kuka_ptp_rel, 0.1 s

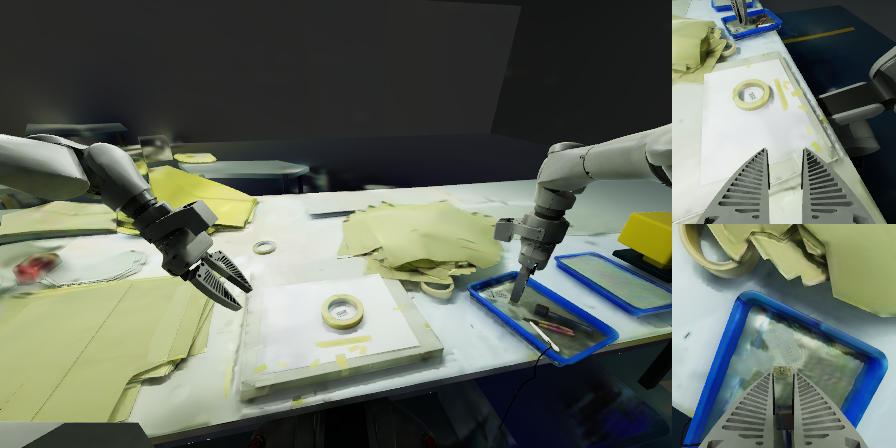R joints 17 -39 -139 -45 54 -36 64, 326 -473 46, 0 -1 -100, 72 -70 0, 25. L joints -47 63 157 -90 -56 -13 -65, 201 224 156, -7 -61 -79, -99 12 0, 45. Base. Camera -243 23 553, 89 -1 -45, -1 -100 0

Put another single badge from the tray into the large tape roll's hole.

R: PTP_REL {A1 -0.15, A2 0.01, A3 0.18, A4 0.03, A5 0.27, A6 0.04, A7 -0.22}
R: GRIP(39.3)
L: GRIP(45.6)
